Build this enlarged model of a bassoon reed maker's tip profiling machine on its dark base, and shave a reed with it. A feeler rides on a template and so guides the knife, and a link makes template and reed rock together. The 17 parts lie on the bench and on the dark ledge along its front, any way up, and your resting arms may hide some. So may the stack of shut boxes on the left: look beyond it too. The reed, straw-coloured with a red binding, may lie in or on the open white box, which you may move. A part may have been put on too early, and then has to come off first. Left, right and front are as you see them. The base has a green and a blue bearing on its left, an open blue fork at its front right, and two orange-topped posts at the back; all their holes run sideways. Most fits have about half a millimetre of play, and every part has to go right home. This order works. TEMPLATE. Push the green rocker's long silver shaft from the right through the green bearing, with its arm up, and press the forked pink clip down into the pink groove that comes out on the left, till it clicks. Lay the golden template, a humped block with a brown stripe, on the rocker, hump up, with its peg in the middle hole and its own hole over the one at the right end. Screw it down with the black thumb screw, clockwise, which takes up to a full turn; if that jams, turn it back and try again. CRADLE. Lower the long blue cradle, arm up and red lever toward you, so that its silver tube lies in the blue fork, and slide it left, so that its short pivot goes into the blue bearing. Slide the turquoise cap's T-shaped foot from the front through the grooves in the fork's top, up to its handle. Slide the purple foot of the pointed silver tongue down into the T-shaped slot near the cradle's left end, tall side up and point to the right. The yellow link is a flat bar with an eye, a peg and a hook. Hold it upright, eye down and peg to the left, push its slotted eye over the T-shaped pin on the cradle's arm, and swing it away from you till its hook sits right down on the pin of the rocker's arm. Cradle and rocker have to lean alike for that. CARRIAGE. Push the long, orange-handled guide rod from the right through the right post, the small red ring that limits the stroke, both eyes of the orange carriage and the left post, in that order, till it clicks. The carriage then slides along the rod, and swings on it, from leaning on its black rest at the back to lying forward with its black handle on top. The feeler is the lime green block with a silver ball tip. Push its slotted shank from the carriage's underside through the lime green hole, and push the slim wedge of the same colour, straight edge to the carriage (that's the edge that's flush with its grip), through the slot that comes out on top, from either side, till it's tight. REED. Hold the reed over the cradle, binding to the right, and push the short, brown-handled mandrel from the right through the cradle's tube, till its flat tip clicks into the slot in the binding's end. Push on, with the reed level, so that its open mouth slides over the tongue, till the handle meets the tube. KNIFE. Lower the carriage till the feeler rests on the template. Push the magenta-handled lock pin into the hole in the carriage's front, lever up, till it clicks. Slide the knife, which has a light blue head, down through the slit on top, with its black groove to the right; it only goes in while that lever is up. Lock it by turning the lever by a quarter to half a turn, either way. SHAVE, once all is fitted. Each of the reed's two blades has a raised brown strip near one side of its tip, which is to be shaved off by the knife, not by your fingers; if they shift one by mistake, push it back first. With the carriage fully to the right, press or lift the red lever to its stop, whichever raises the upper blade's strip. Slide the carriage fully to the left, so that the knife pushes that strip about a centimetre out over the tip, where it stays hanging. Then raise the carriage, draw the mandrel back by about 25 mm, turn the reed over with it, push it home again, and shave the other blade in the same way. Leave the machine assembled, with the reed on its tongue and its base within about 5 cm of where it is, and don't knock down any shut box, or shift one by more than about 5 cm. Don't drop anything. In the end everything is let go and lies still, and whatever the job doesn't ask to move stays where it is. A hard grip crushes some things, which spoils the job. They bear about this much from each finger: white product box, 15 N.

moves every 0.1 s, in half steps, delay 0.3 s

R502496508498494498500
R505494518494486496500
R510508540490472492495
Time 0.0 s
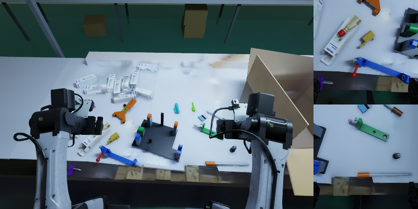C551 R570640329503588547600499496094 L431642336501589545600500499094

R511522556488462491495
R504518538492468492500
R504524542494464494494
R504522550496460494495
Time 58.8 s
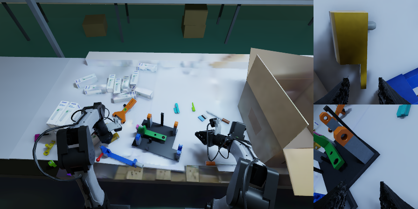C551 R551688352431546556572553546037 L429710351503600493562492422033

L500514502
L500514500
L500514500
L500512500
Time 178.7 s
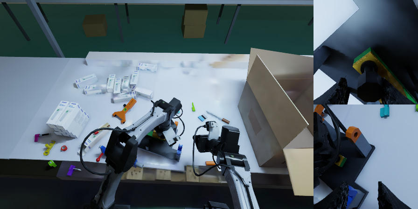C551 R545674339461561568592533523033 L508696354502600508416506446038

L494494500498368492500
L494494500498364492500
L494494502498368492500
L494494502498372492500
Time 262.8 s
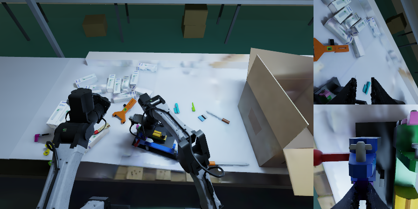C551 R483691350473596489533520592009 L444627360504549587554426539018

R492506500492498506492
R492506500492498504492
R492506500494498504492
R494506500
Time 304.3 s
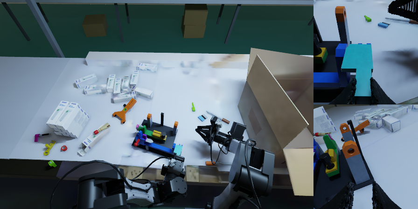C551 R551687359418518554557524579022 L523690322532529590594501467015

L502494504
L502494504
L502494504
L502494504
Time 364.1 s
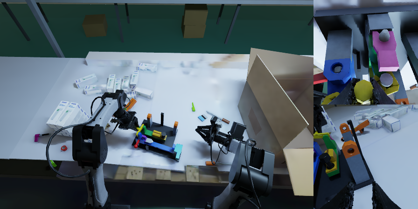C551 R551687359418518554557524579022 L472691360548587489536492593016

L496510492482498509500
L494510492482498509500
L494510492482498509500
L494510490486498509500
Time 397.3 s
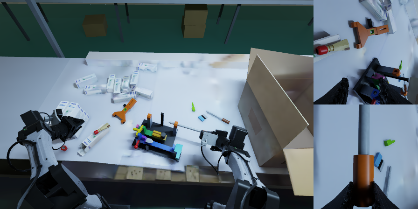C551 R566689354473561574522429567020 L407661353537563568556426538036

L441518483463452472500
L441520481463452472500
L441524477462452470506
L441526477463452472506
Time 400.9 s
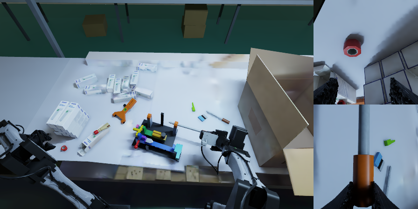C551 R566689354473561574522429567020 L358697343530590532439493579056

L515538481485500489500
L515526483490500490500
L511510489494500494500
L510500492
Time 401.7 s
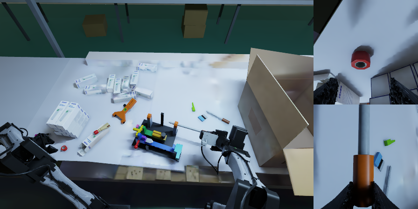C551 R566689354473561574522429567020 L360703341534590526439500579056

hold
hold
hold
hold
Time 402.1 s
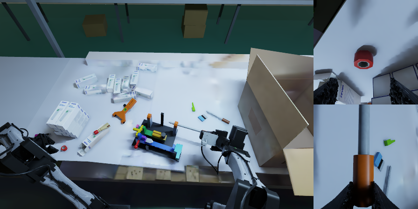C551 R566689354473561574522429567020 L360703341535590525439502579057

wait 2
L506510504
L512524507
L515534513
L507530524506502508500
L493514526509502512500
L489510525511502513500
L485506523511500513500
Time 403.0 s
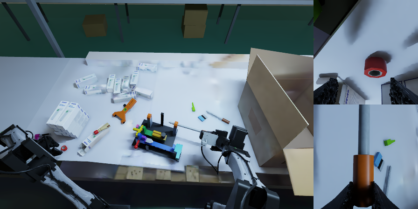C551 R566689354473561574522429567020 L365709340540589522439508579057

L489508521509500512500
L489504523509500512500
L487498521509500512500
L489500519508500510500
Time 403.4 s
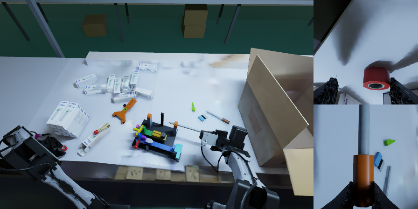C551 R566689354473561574522429567020 L366713341539589522440507580057

L489500519508500510500
L491502518508500510500
L491500518506500510500
L491500518506500510500
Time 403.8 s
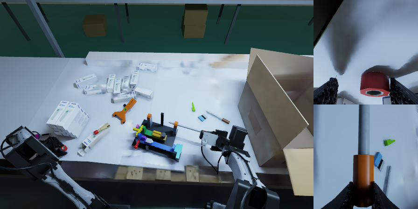C551 R566689354473561574522429567020 L367715342539590522440506580057

L491500516506500508500
L491498518506500510500
L491500518506500510500
L491500516506500510500
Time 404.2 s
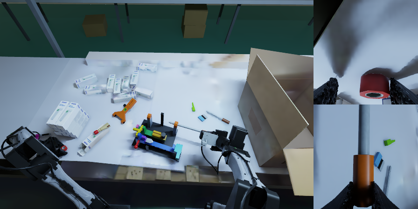C551 R566689354473561574522429567020 L367715342538590523440506579057

L491498516506502508500
L491498512506502506500
L492498506
L496496498
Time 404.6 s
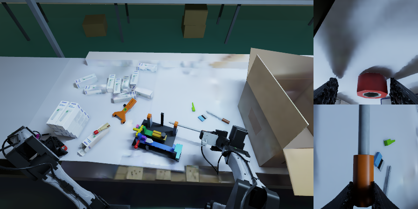C551 R566689354473561574522429567020 L367716343537590524439504579057

L496496494
L498498494
L498496496
L500498498
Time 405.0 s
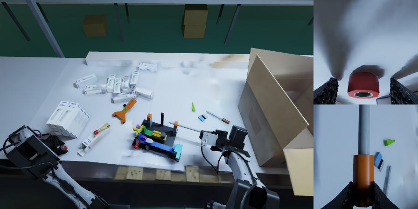C551 R566689354473561574522429567020 L366716345535590525440501580057

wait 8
L500498498500498500460
L500498498500498500460
L500498498498498500462
L500498498498500500474
L500498498498500500474
L500496498498500500474
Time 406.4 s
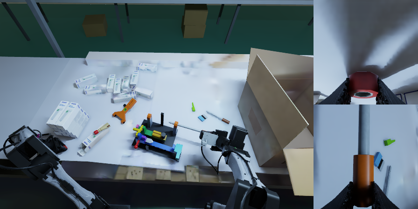C551 R566689354473561574522429567020 L366716345535590526440500580027

hold
hold
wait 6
L498498504
L498498506
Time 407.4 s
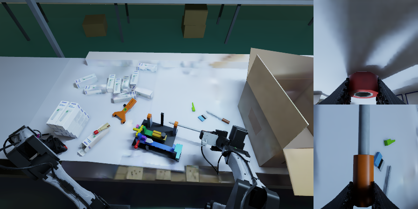C551 R566689354473561574522429567020 L366716344535590525440501580027

L498498506
L498498506
L498500504
hold
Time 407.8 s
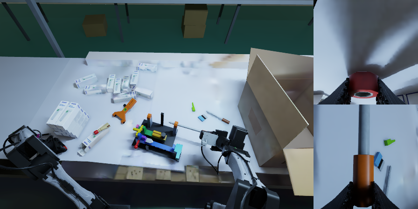C551 R566689354473561574522429567020 L366716344535591524440502580027

hold
hold
L500486502
L500468502
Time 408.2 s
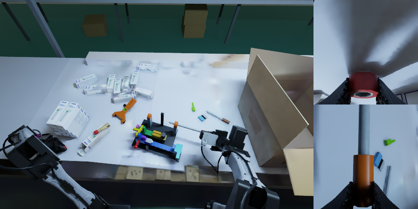C551 R566689354473561574522429567020 L366715344535591524440501580027

L500436498
L502410492
L506392460500502506490
L508382428501506514490
L515384395497508520490
L522398377495512522490
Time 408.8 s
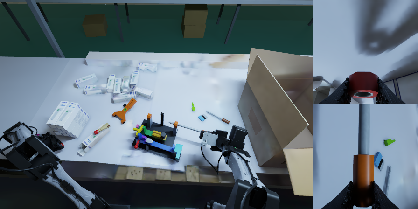C551 R566689354473561574522429567020 L364707345533591525440500580027

L532422370489514523490
L540436370487516523490
L542456386485522525490
L545468402483526527490
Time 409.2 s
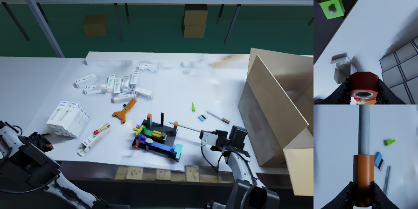C551 R566689354473561574522429567020 L365686332522594528442489581027

L536486426485526523490
L531502446483530525490
L524514459481534527490
L519524477481540531490
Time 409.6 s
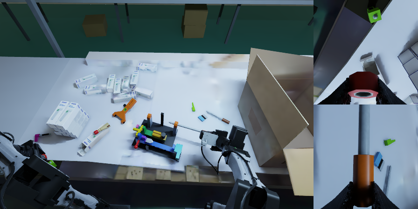C551 R566689354473561574522429567020 L372675315510597523450485586027

L508524498484546537490
L497526518486548541490
L489530529486548543490
L486530541488546543490
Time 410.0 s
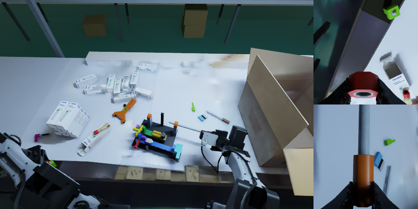C551 R566689354473561574522429567020 L379675309503599514466488593027

L482530547488546543490
L483528557490544543490
L485528563492544544490
L489526571496544544490
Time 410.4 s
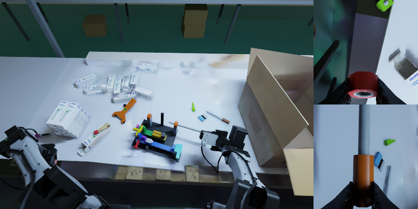C551 R566689354473561574522429567020 L383679313491599507492492599027

L494524574498544546490
L498520582500544546490
L502518588502542546490
L508516592504540546490
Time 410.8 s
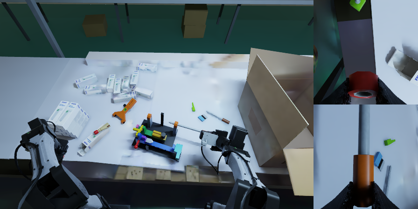C551 R566689354473561574522429567020 L386684321478597506517498598027

L514516589506540544490
L503512568506528536490
L509514566508526536490
L517516571510526536490
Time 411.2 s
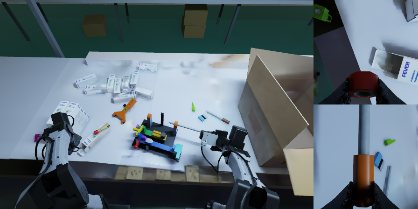C551 R566689354473561574522429567020 L392687333464593512541504591027

L519518563508524532490
L529516567510526532490
L531518569512526533490
L531522561512522531490
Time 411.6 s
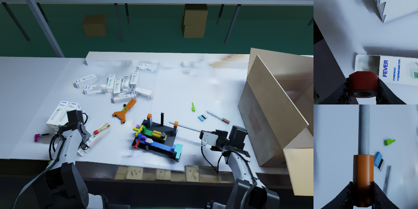C551 R566689354473561574522429567020 L398689342456587520555509583027

L541522562514524531490
L545520562518522533490
L543518556518520531490
L551518554519520529490
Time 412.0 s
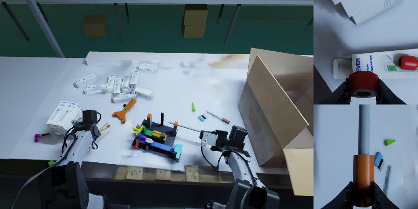C551 R566689354473561574522429567020 L406691349450581530567513574027

L552516550523518529490
L550516546525516527490
L556520535531514525490
L559520529537512522490
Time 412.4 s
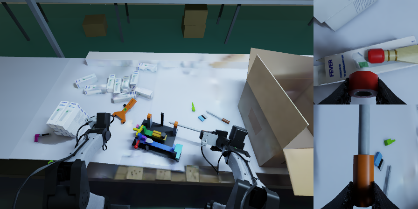C551 R566689354473561574522429567020 L416694355447574542575517564027

L555518525539510520490
L545520512549504512490
L530522499558496503490
L518528491558492497490
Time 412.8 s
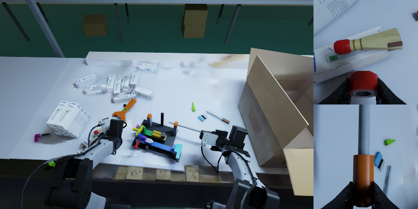C551 R566689354473561574522429567020 L428699358447565554581519556027

L510524498554490493490
L504508506550488492490
L502492510544488492490
L501490512536490492490
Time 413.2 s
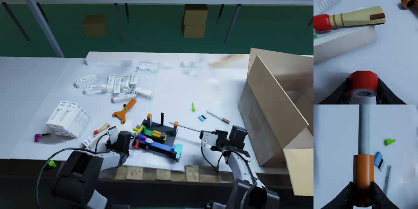C551 R566689354473561574522429567020 L434708354447555565583515554027

L496496508530492495490
L494506502522492497490
L494510498516492499490
L494504498516494499490
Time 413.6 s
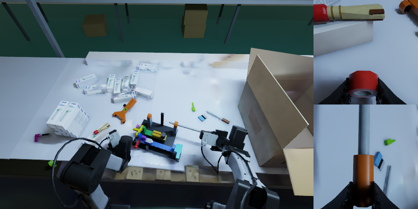C551 R566689354473561574522429567020 L435710355447548571582505557027

L494504498516494499490
L494508496514494499490
L494508494512494499490
L494502494512494499490
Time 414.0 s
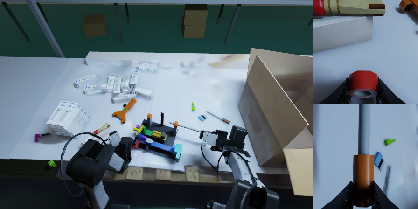C551 R566689354473561574522429567020 L435713355447546571581503558027

L494496494512494499490
L494496492510494500490
L494498492510494500490
L494498492510494500490
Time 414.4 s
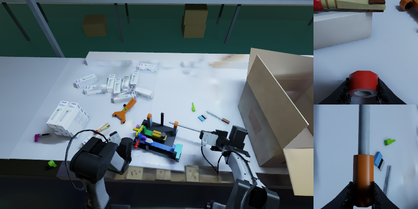C551 R566689354473561574522429567020 L435714356447545572581502558027

L496496494510496500490
L498494498508496500490
L498494500506498500490
L500494504
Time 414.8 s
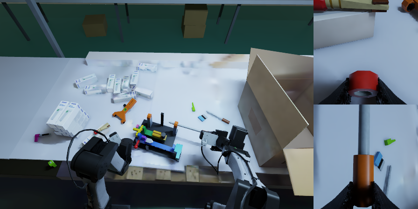C551 R566689354473561574522429567020 L434714355446544572581502559027

L500496502
hold
hold
hold
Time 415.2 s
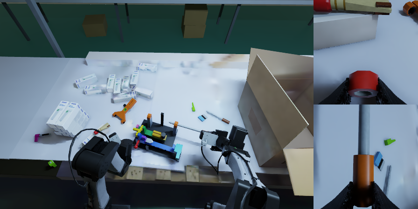C551 R566689354473561574522429567020 L434714355445542572580500560027

hold
L500502500498500500522
L500502500498500500522
L500502500498500500519
hold
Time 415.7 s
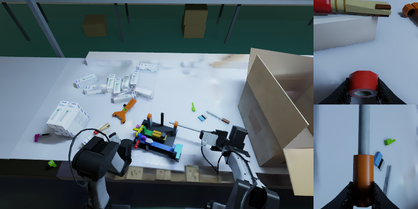C551 R566689354473561574522429567020 L434713355445541573580499560028

hold
hold
L508492490
L517482479
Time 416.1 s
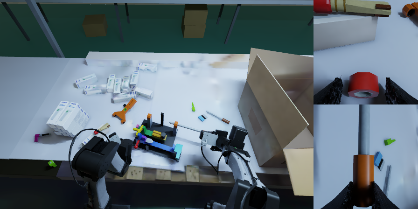C551 R566689354473561574522429567020 L434713355445542573580499560047

L526468467
L526454459
L505456476490496496500
L484464497476494495500
L472470507464494492506
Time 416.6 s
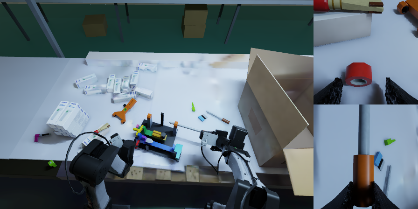C551 R566689354473561574522429567020 L438711352447542574581499559047

L477472511459498486506
L494492496455504478506
L507512482452508470500
L517518473454508468500
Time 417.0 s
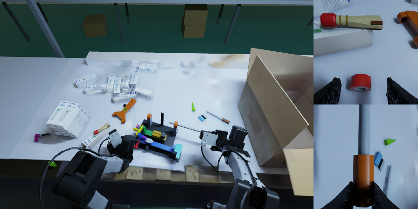C551 R566689354473561574522429567020 L436703353446548569579501562052

L519514469458506466500
L519502473468504468500
L517494475474502469500
L517488477479500471500
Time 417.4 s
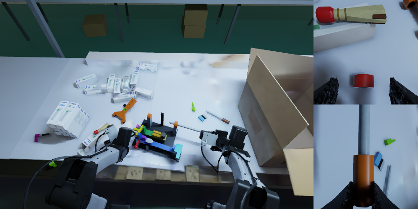C551 R566689354473561574522429567020 L436704353452567557580505560056

L515486483485500477500
L511484489491500482500
L510484494497500488500
L506480500500500490500
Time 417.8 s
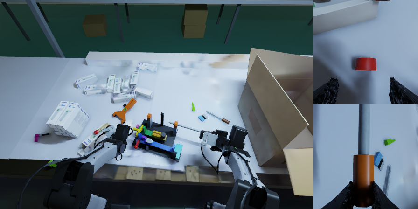C551 R566689354473561574522429567020 L437705349461579547580504560056

L506478506504500492500
L506476508506500492500
L504478508506500494500
L502486506
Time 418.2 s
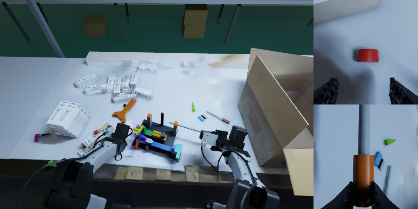C551 R566689354473561574522429567020 L438706347463583543580505560056

L500496502
hold
hold
L494514506
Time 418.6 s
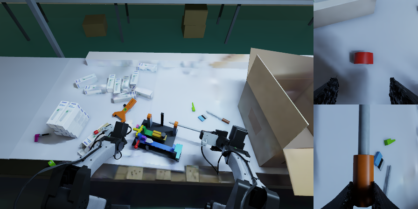C551 R566689354473561574522429567020 L439703348466582545580500560056

L487528515502500502500
L483540521
L485550523502504504500
L491550514500506504500
L493546512498506504500
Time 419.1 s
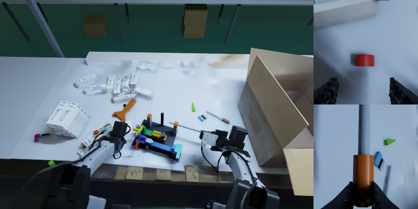C551 R566689354473561574522429567020 L437703349466582545579499561056

L495540512498506504500
L493540512498506504500
L494540508498506504500
L496536506498504504500
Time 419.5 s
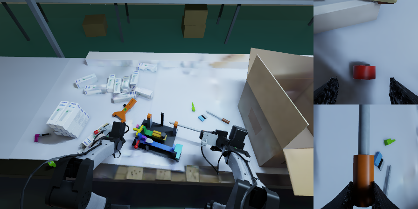C551 R566689354473561574522429567020 L435707352465582546579499562056

L496538502496504502500
L494538502496504502500
L492538502496504502500
L496534500496506504500
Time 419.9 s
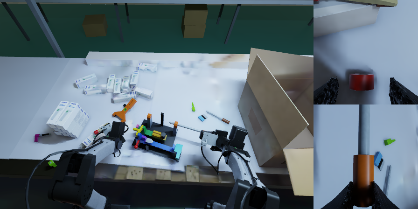C551 R566689354473561574522429567020 L435709354465581547579498561056

L500530496496506504500
L502528494496506504500
L500530492494504502500
L500530490494504502500
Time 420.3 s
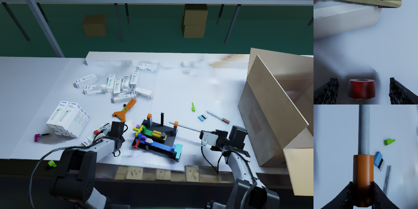C551 R566689354473561574522429567020 L434711356465581547579498562056

L500530490494504502500
L500524490494504502500
L500514496
hold
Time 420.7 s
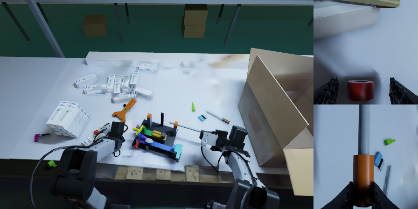C551 R566689354473561574522429567020 L434712355465581547579498561056

hold
hold
hold
L500502498498500500460
